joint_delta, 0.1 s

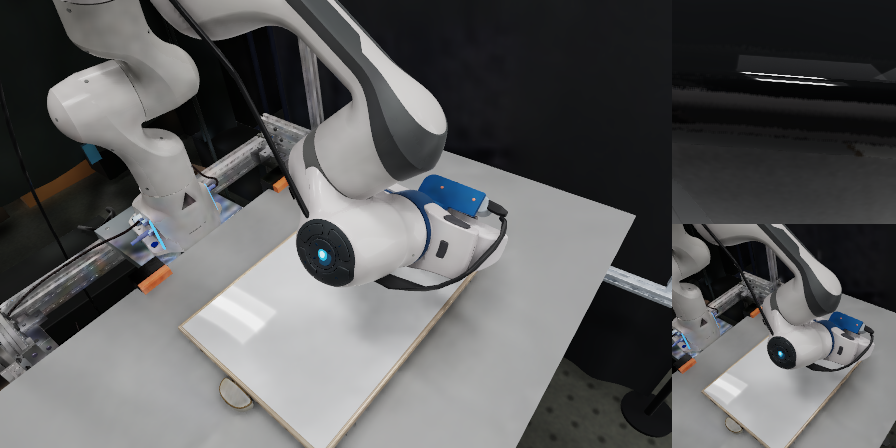R joints -10 18 8 -122 69 113 -89, 555 128 129, 4 88 -47, 100 -6 -3, 49. Camera 761 -332 582, -50 53 -68, 78 61 -10

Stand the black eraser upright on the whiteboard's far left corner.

R494524501511519489470489
